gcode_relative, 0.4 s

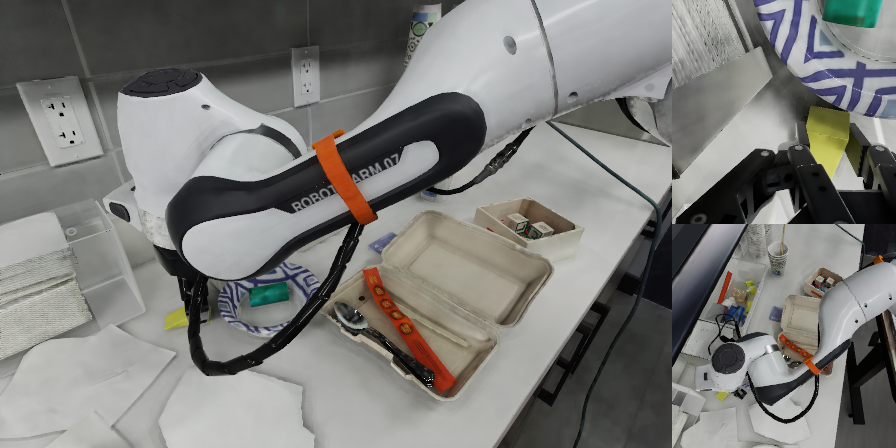R 782 264 20, 21 -6 -98, -80 57 -20, 32. Camera 393 495 431, 45 -71 -54, -84 -54 1

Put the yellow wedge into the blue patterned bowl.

G91 G1 X-17.0 Y-9.5 Z45.2 A1.2 B1.3 C-2.0 S0.0
